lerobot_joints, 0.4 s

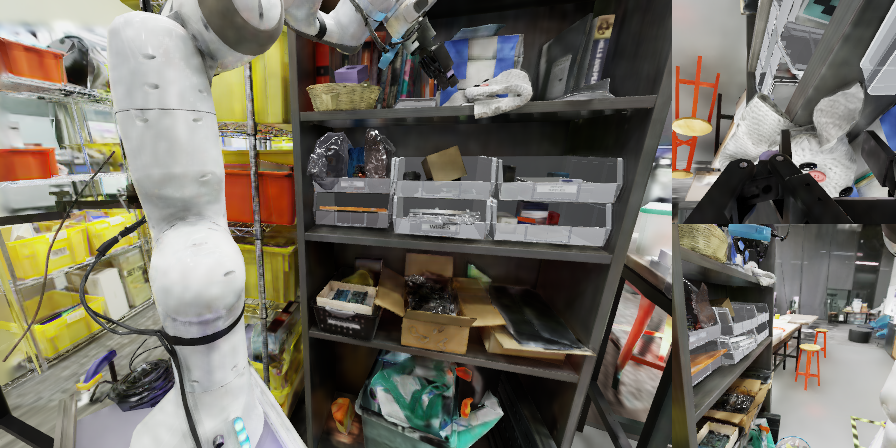R joints -12 -2 17 -81 -28 108 53, 645 -36 821, 50 -42 -76, 70 71 6, 56. Camera -95 -414 672, 64 71 -28, 74 -67 -1
{"j1.pos": -12.0, "j2.pos": -2.2, "j3.pos": 17.2, "j4.pos": -80.8, "j5.pos": -27.7, "j6.pos": 108.5, "j7.pos": 52.9, "grip.pos": 63}

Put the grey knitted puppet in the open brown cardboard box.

{"j1.pos": -12.6, "j2.pos": 2.9, "j3.pos": 17.0, "j4.pos": -78.3, "j5.pos": -28.5, "j6.pos": 109.3, "j7.pos": 56.4, "grip.pos": 60}
